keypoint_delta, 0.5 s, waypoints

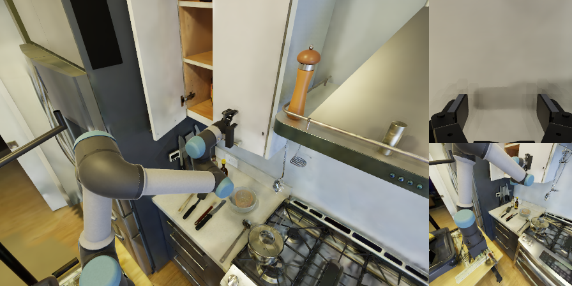R 94 489 875, 60 0 80, 0 100 0, 60. Camera 1154, 0 58 81, 100 0 0

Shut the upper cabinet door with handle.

R503502513500496500499505500
